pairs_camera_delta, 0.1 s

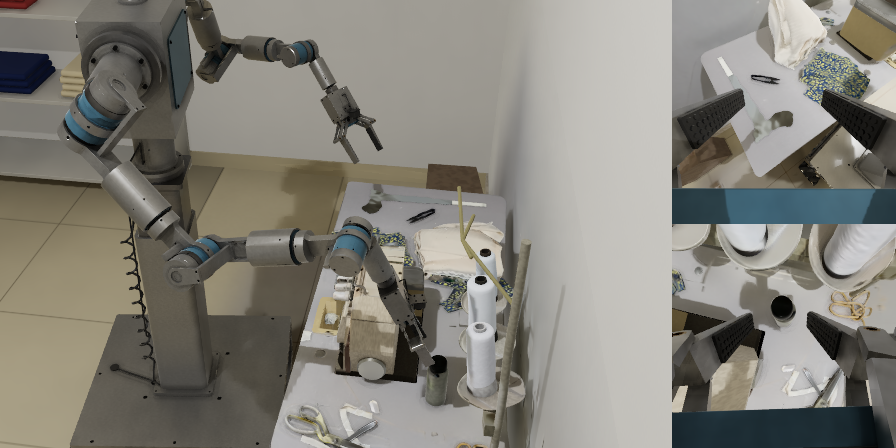R 188 265 1701, 42 71 56, 12 57 -81, 70. L 97 -192 2328, 49 87 4, -69 42 -59, 93. Base. Camera 1335, 0 -82 -57

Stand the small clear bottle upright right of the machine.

R: position x=+7 y=+16 z=+5 rotation rx=+0.0 ry=+0.1 rz=+0.1 grip=-1 | L: position x=+0 y=+0 z=+0 rotation rx=+0.1 ry=+0.0 rz=+0.1 | base forward=+0 left=+0 turn_left=+0.0
